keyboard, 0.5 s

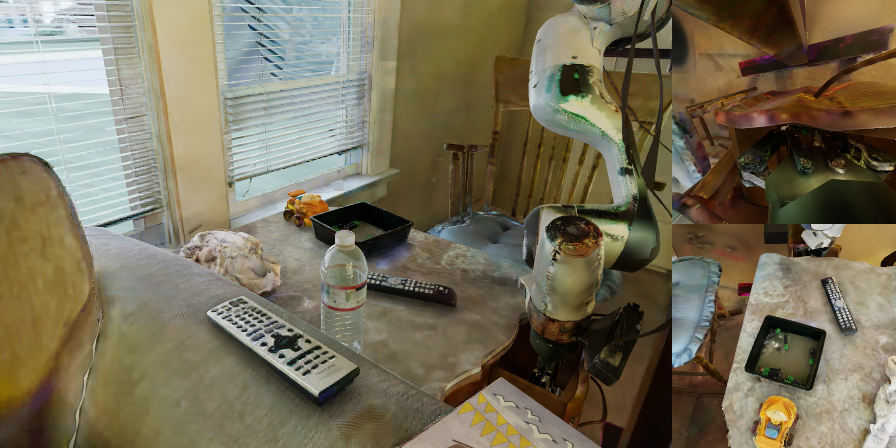R 385 579 639, 20 95 22, -63 30 -71, 30. Camera 449, 1 40 92, 100 -2 0

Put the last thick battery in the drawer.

> x1
